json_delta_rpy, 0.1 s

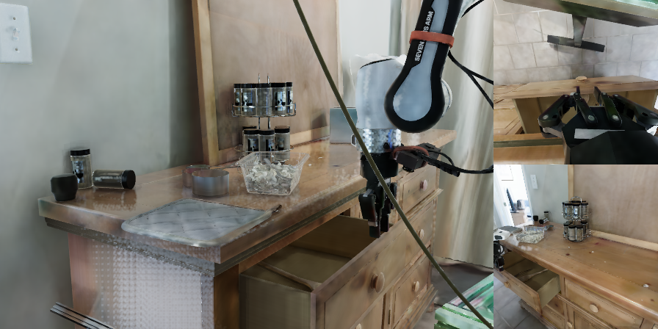R 302 64 225, -5 -4 -100, -17 98 -3, 37. Camera -231 906 547, 74 -65 -19, -66 -75 0

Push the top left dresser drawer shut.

{"arm": {"position": {"x": -5.6, "y": -2.4, "z": -17.3}, "rotation": {"roll": 0.0, "pitch": 0.0, "yaw": 0.4}, "grip": 0.02}}
